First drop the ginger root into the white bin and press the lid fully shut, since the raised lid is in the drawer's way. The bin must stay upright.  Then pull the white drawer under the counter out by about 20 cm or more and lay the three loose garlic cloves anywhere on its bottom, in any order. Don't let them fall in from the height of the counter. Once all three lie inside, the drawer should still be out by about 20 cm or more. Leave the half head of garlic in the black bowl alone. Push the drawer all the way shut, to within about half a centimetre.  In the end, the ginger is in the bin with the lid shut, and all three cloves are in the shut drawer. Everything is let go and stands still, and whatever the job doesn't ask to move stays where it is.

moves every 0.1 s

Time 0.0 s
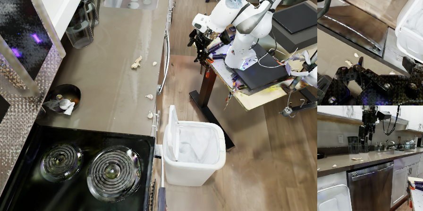C557 R540710463467593516532527409088e650627531

R494503502500498499489
R489505504500497498489
R471512510499492496491
R455518515499487494500
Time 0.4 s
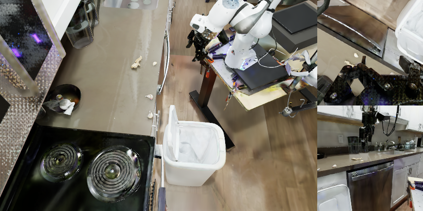C557 R537712465469594515536526410077e647626530

R435527522499482491500
R423533526499479489500
R414536526499478488500
R411538525498477488500
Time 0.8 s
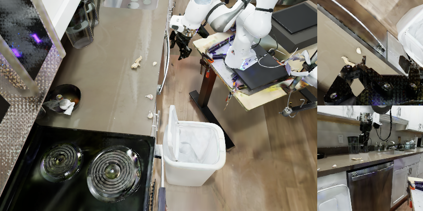C557 R520719473475596510552522418076e635624528

R410538522497476487500
R410538520497476487500
R409537520497476487500
R409537520497476488500
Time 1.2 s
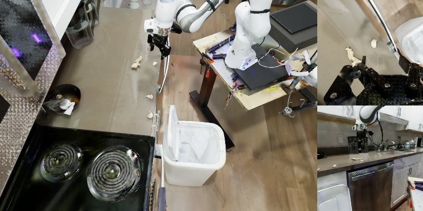C557 R493732483487599504574512434076e607628521

R417533518497478488500
R425530517498479488500
R442521510498484491500
R457513505498488493500
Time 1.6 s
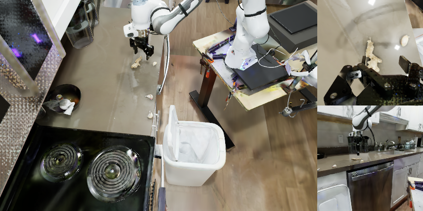C557 R473742489497600502586504448076e586637518

R474505499498493495500
R486499496497495497500
R494495496497497498500
R498494497498498498500
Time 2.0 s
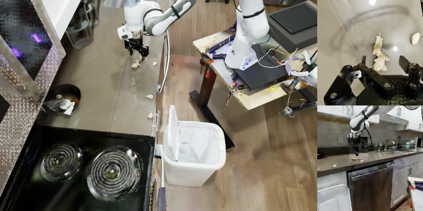C557 R468743489499600502588502452076e580641517

R500495498
R500496498
R500498498
hold
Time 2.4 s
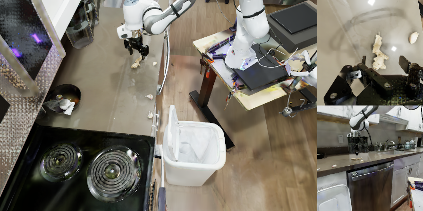C557 R468742489500600501588500453076e580641517

hold
hold
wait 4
R500504498500498501500
R500509495500495501500
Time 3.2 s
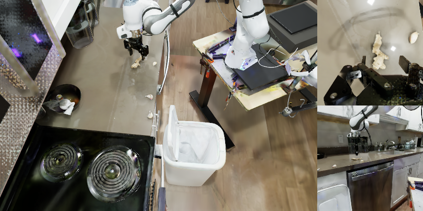C557 R468742488501600500589500454076e579642517

R500521493500493501500
R499531491500492501500
R498533494500494501500
R497531497500496502500
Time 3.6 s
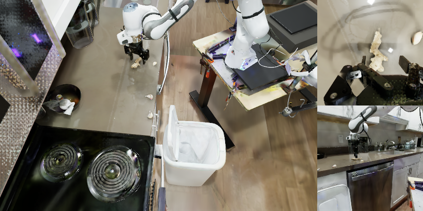C557 R469749486503600500592498460076e577644516

R497521500500498503500
R497511502500499503500
R498504502500500503500
R499501502500500503500
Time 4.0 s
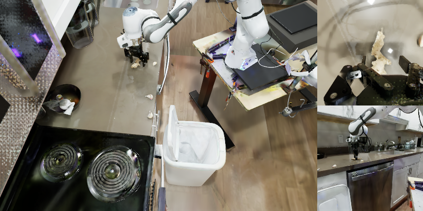C557 R469753486503600500592497460076e575645515

R499501501500500503460
R499501500500499503460
R500501501500499503460
R502500502500500502460
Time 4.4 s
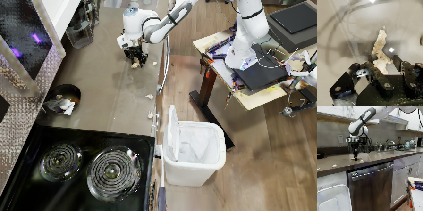C557 R468754485501600499592499461053e575645516

R503499502501500501460
R504499502501500500460
R503499502501500500460
R502499502501500500460
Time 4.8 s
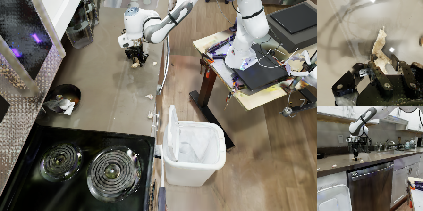C557 R468754486500600499592500461043e576645516

hold
hold
hold
hold
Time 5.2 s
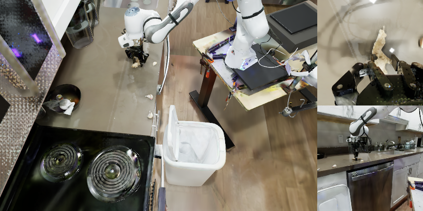C557 R469754486500600500592500461043e577644516

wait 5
R499494499
R499488499500502500490
R500473498500505500490
R502459497500508499490
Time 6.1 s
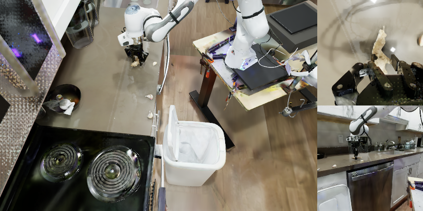C557 R468750486499600500591501459043e578643516

R521454483500512499490
R539454468500514498490
R558472452500516498490
R572489444501516497490
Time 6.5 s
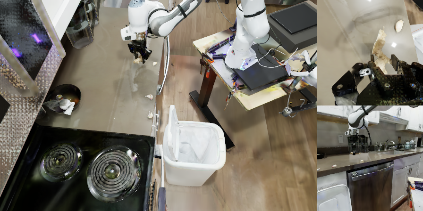C557 R476738476498600499585501447043e586638515

R579502442501517497490
R579509445501518498490
R575510447501518500490
R572509448501518501490
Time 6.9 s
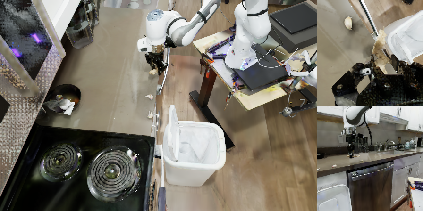C557 R499740457501600500575499434043e597632513

R571508448500518501490
R570508448500518501490
R568510448500518501490
R567513447500518501490
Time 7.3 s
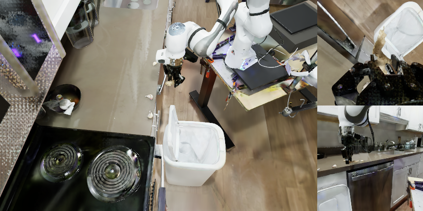C557 R518742442501600500565500424043e604630511

R565519447500518501490
R563525447500518501490
R559534448500518501490
R555541448500518500490
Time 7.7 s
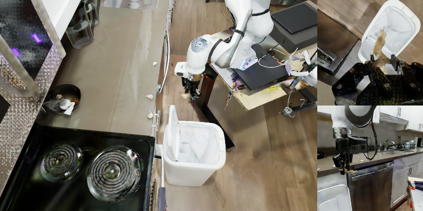C557 R542750424500600500549500413043e608630507

R548554450500519500490
R542565452500519499490
R532578457500519499490
R525586462500518499490
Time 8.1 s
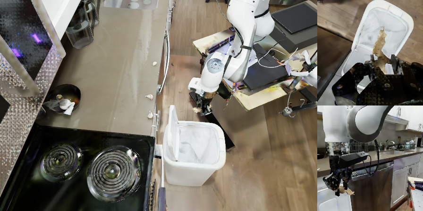C557 R556763412499600500535501406043e605633500

R514593469500518499490
R506596474500519499490
R498599478500519499490
R493600480501519499490
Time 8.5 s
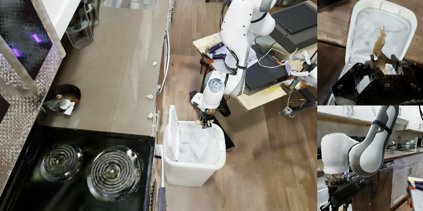C557 R562792406500600499516499401043e595646484

R491600481501518500490
R491599481501518500490
R492589483501516501490
R492580484501514501490
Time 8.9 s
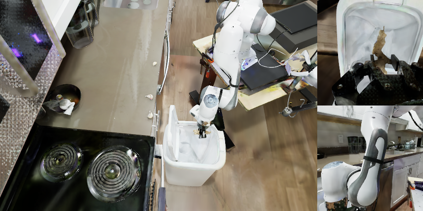C557 R562818404501600500500500400043e590663472

R491560486501510501490
R491545488501508501490
R491528490501505501528
R492517493501504501528
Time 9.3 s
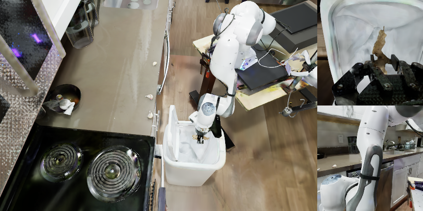C557 R562829401501600500494500400047e588673467

R493511495501503501528
R495509497501503501520
R496509499501503501511
R496509500
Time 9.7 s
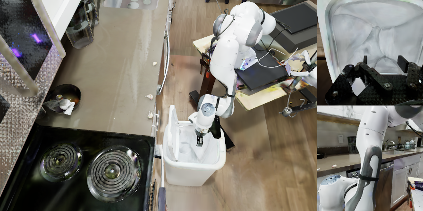C557 R561830401501600499493499400071e588674466

R497509499
R499507499
R499505499
hold
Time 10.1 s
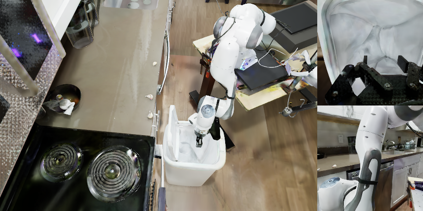C557 R560832400500600500492500400071e588676465

hold
R500498500
R501498501
R501498501
R501498501
R501498501
R501498501
R501498501
R501498501
R501498501
R501498501
R501498501
R501498501
R501498501
R501498501
R501498502
R501499502
R502499502
R502499502
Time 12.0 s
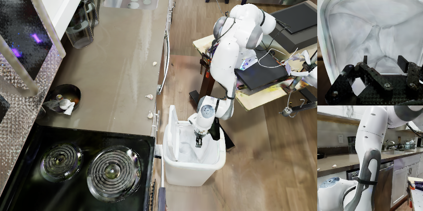C557 R560832400500600500491500400071e588676465

R501499502
hold
hold
hold
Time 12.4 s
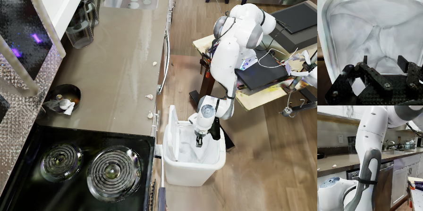C557 R560831401500600500491500400071e589675465

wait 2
R497494500
R495488500500499501500
R490470501500499503500
R486454502501499504500
R480433504501499506500
